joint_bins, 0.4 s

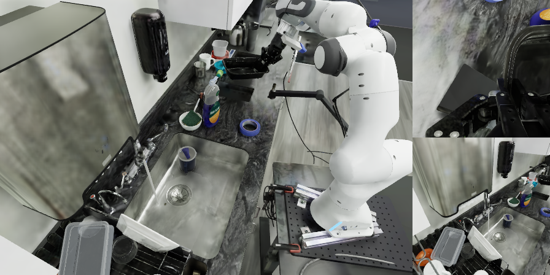R joints -70 39 -10 -68 33 96 -20, 277 -654 237, 41 24 -88, 81 34 47, 13. Camera 422 471 867, 9 -68 -73, -99 -14 0

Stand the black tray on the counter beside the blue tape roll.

125 128 123 112 126 138 116 0
